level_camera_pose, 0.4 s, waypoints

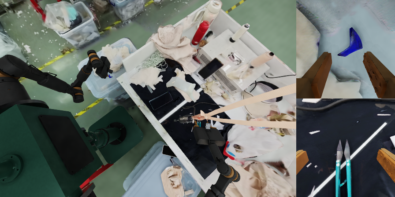R 351 734 -1, 7 71 70, 100 0 -10, 72. L -341 867 414, 1 100 0, -22 1 -98, 32. Camera 1228, 0 98 22, 100 0 0
R588683250507571570600500490072 L415717354501600500478501402032

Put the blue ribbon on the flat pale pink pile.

L418721352501600500478500402035
